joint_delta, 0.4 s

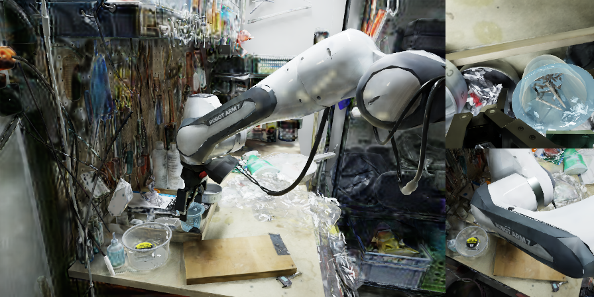R joints -3 40 1 -82 3 129 -23, 747 -30 47, 10 3 -99, -30 96 0, 90. Camera 209 528 506, 57 -75 -32, -79 -61 2

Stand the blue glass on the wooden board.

R498499502500500500500500
